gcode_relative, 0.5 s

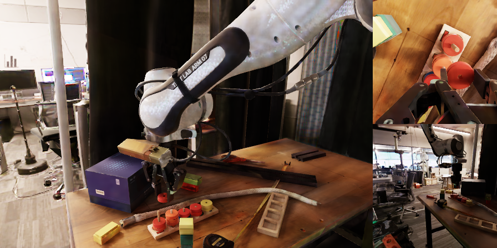R 613 112 100, 2 2 -100, 98 21 2, 36. Camera 121 479 461, 71 -66 -25, -69 -73 -3

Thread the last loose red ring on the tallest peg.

G91 G1 X0.5 Y0.6 Z-0.7 A0.0 B-0.2 C0.4 S0.3
